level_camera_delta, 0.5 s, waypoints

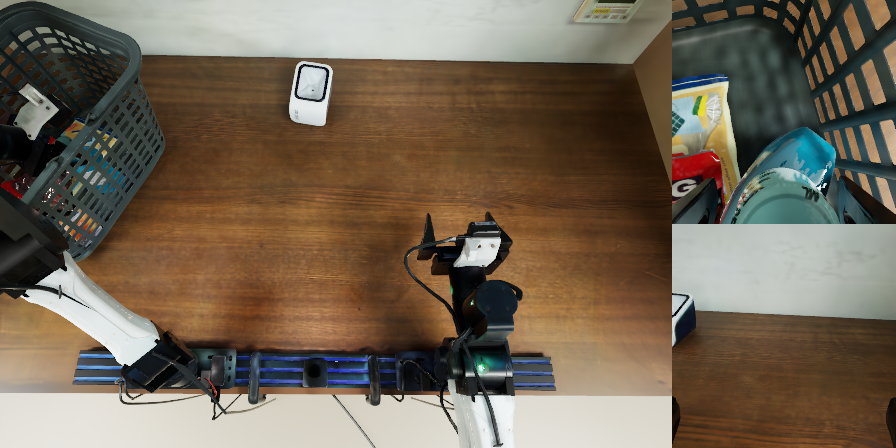R 221 660 269, 0 9 100, 100 -4 0, 96. L -485 675 407, 37 85 39, 78 -5 -63, 57. Camera 843, 1 93 37, 100 -1 0

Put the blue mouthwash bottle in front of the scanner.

R500500500 L501489498502499503499
